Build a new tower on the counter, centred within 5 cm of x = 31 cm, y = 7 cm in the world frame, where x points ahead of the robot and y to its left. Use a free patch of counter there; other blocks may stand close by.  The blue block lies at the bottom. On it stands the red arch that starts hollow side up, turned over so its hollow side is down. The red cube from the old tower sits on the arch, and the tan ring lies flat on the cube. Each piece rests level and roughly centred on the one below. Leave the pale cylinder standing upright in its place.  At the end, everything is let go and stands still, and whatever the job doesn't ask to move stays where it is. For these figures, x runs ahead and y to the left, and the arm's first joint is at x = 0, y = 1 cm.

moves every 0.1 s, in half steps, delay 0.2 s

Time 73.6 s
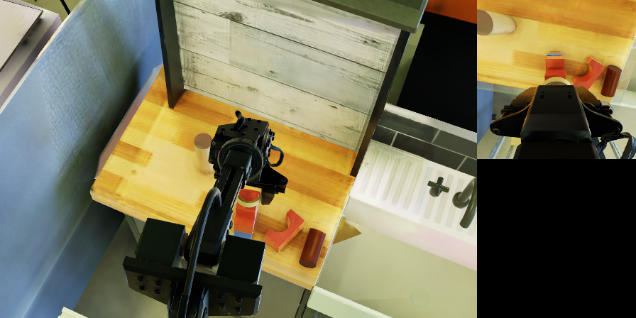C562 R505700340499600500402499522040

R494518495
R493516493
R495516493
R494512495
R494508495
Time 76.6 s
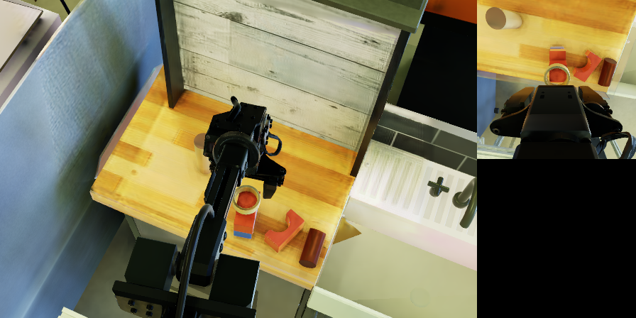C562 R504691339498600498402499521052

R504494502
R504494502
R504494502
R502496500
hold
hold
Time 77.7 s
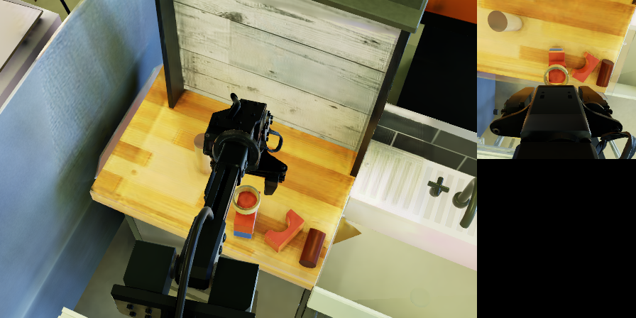C562 R504690340499600499402499521052

hold
hold
hold
hold
hold
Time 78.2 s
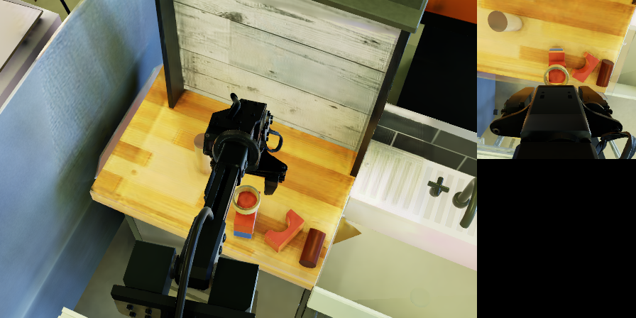C562 R504690340499600499402499521052

hold
hold
hold
hold
hold
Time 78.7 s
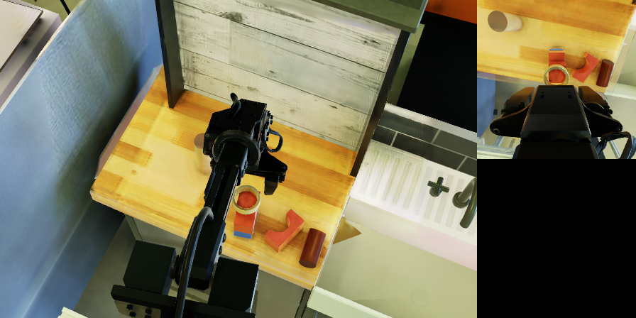C562 R504690340499600499402499521052

done
